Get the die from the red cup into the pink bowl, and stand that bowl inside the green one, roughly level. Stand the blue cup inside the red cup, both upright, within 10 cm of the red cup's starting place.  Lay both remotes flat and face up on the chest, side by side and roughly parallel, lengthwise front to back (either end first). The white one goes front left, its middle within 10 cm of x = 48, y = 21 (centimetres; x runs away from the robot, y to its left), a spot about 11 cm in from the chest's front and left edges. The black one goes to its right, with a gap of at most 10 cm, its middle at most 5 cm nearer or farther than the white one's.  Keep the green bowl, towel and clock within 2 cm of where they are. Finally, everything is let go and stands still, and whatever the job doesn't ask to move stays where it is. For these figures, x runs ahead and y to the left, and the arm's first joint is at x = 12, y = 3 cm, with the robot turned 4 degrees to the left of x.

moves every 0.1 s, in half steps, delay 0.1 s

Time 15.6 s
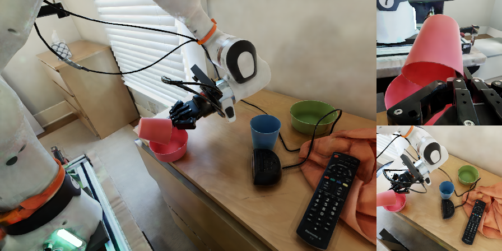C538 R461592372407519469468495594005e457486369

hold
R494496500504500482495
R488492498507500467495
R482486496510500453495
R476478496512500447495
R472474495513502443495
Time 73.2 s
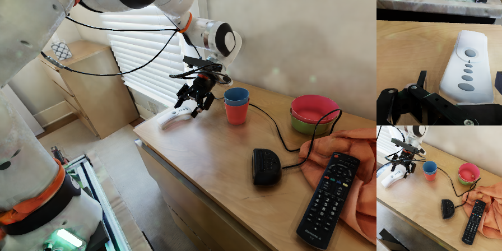C538 R474607403435547440432500573088e462501372

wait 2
R498474499
R498450499
R503420491501500498500
R507396481
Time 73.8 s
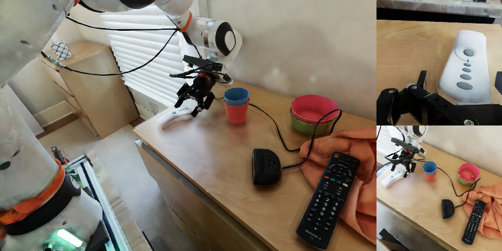C538 R475605404435548441432499573088e462499371

R521380452505500493500
R533376425508498490500
R540400402511498487500
R541428394513496486500
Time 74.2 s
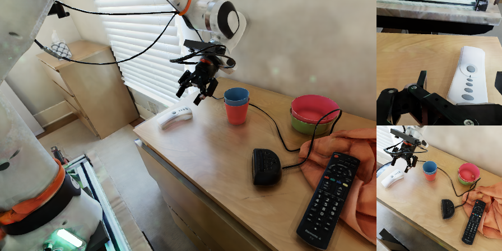C538 R480592401437551442432499574088e461490368

R538454390514496484500
R517474415510496489500
R516486417510496489495
R521494414513494488495
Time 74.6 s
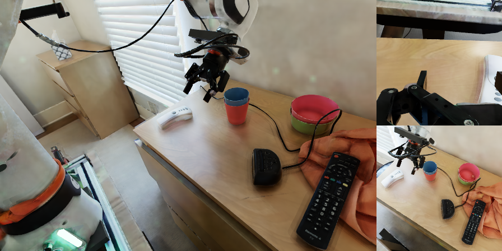C538 R488585388440559446433499574087e460476359

R533498406513494486500
R522494423512494489500
R523492421513496488500
R528494419515494486500
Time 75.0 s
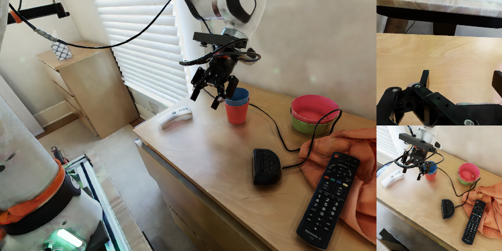C538 R494587380444565448432499573083e459471354

R534498408516494484500
R522494425512494489500
R522494423512496489500
R526498420513494488500
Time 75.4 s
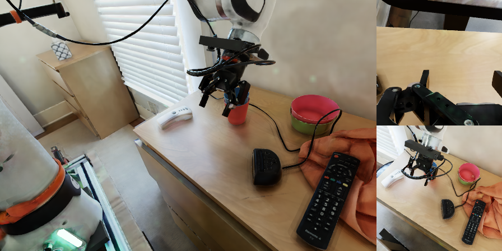C538 R501588369449572452431499573083e458465348

R535500413516494484500
R521498429513494488500
R521496427513496488495
R524496424515494486495
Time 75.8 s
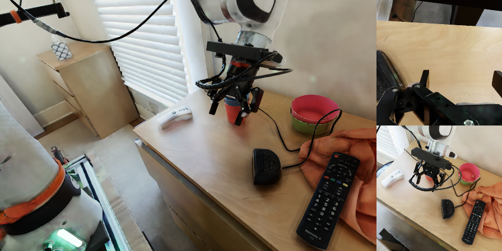C538 R507589361453577456431499572083e457462344

R532500414516494484500
R520496431512494489500
R519496428512496489500
R526498426513494488500
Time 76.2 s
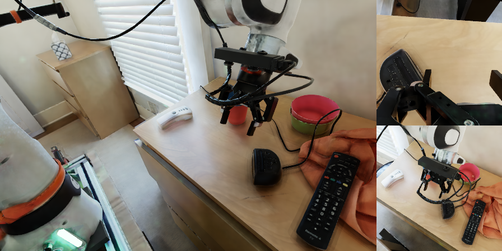C538 R514590350459582461430499572078e456459339

R533500418516494484500
R519498433512494489500
R520496431513494488500
R525498428513494488500
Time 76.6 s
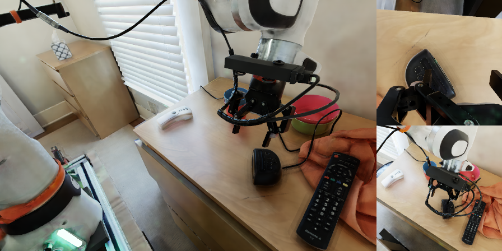C538 R520592341464586465430499571078e456457335

R532500420516494484500
R518498436512494489500
R519498433513494488500
R524498432513494488500
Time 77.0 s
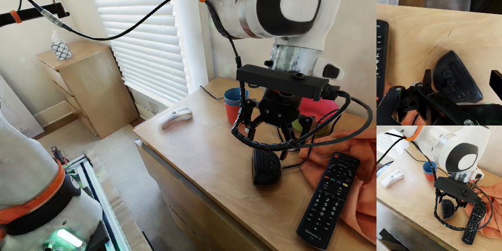C538 R527593331470591470429499570078e457456331

R531500422516494484500
R517498438512494489500
R520498437513496488494
R524500438515496488494
